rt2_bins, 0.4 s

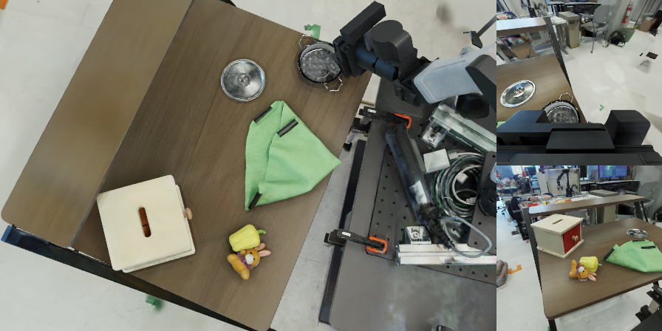R 368 -237 38, 71 -45 -54, -53 -85 0, 39. Camera 417 316 1199, 6 -22 -97, -96 -28 1

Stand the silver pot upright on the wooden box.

0 131 126 122 129 131 128 123
